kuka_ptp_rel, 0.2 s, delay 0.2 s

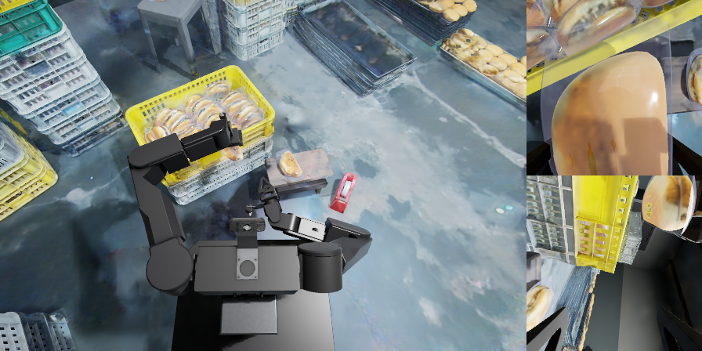R joints -25 33 69 -122 58 18 58, 383 -54 399, 97 25 -4, -1 19 98, 75. L joints 88 -23 -89 87 107 70 -62, 534 90 461, 19 -9 -98, 11 -99 11, 79. Camera -126 -44 1445, 46 0 -89, -1 -100 0

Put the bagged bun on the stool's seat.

R: GRIP(76.1)
L: PTP_REL {A1 -2.30, A2 1.65, A3 1.27, A4 0.66, A5 -1.52, A6 0.72, A7 0.67}
L: GRIP(76.7)
